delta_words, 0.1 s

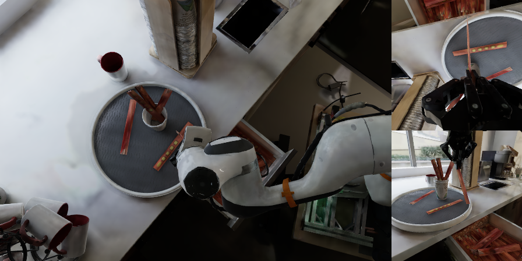R -22 894 176, -10 90 42, -81 17 -56, 5. Camera 1131, 0 97 24, 100 0 0

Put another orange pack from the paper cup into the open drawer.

R right 26 down 40 near 15 tipnear 1 ccw 11 tipright 7 close 5
